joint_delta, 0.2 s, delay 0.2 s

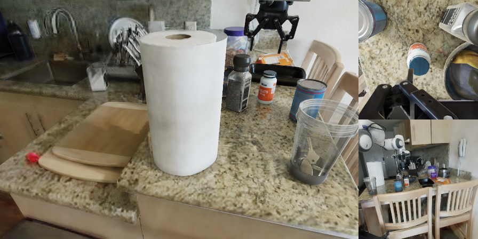R joints -36 21 41 -84 -14 103 62, 664 -36 179, 4 -1 -100, 84 54 3, 76. Camera 258 589 369, 69 -50 -53, -60 -80 -3

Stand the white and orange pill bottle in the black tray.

R470407493299447673464499
